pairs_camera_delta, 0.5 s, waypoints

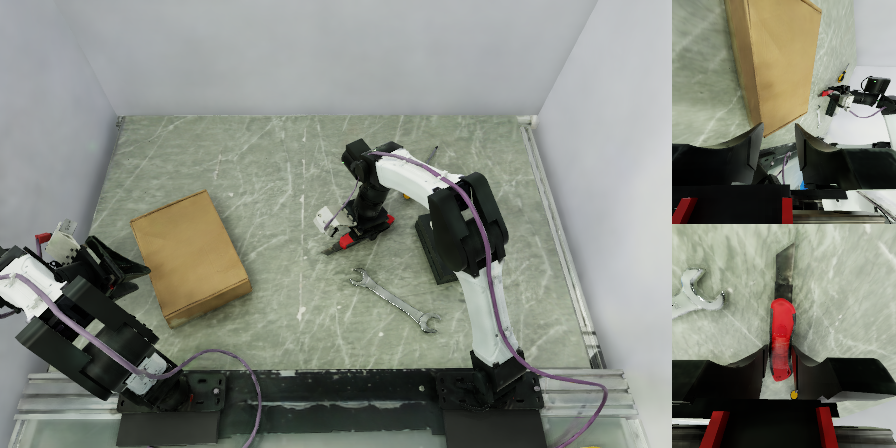R 70 15 1087, -25 62 75, -54 -73 42, 36. L -390 103 900, 40 -20 90, 63 -65 -42, 51. Camera 958, 1 -52 -85

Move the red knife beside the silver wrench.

R: position x=-3 y=+6 z=-1 rotation rx=-1.5 ry=-1.9 rz=-0.4 grip=-36 | L: position x=+0 y=+0 z=+0 rotation rx=+0.0 ry=+0.1 rz=+0.0 grip=-1
